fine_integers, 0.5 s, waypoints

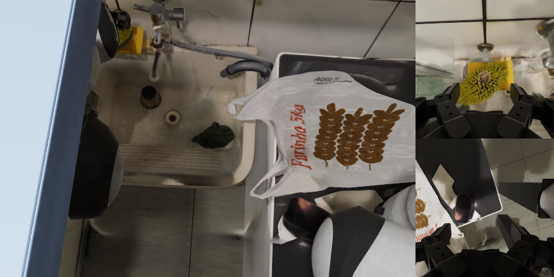R 329 -230 648, -3 0 -100, -100 -1 3, 85. L 631 437 482, 35 11 -93, 27 -96 -1, 72. Camera 154 -11 1405, 31 12 -94, 36 -93 0
32852,-22975,64763,22134,-22008,-341,8496,63075,43705,48245,-29991,-4099,-5710,7206

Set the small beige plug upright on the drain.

32852,-22975,64763,22134,-22008,-340,8497,65071,44576,45016,-31041,4571,-5921,4827
